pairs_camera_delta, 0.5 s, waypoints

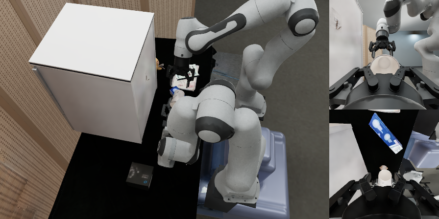R 74 -127 1324, -9 87 48, 98 16 -10, 75. L 66 -43 1304, 19 -94 27, 98 18 -9, 63. Camera 1317, 0 -52 -85

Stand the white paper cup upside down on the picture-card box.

R: position x=+0 y=+0 z=+0 grip=+1 | L: position x=-6 y=+1 z=+16 rotation rx=+0.2 ry=+0.3 rz=-0.6 grip=-1
